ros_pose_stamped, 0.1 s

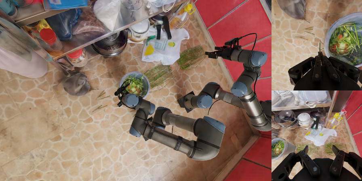R 374 -316 582, 51 0 -86, -2 -100 -1, 88. L 347 353 308, 1 0 -100, 15 -99 0, 3. Camera 415 509 1404, -4 -25 -97, -47 -85 24
right_pose: {position: {x: 0.3737, y: -0.3155, z: 0.5819}, orientation: {x: -0.964, y: 0.011, z: -0.265, w: 0.002}}
right_gripper: {position: 0.0876}
left_pose: {position: {x: 0.3468, y: 0.3531, z: 0.3085}, orientation: {x: -0.997, y: -0.074, z: -0.003, w: 0.001}}
left_gripper: {position: 0.0030}

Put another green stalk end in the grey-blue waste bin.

left_pose: {position: {x: 0.3740, y: 0.2980, z: 0.3202}, orientation: {x: -0.997, y: -0.073, z: -0.003, w: 0.001}}
left_gripper: {position: 0.0025}
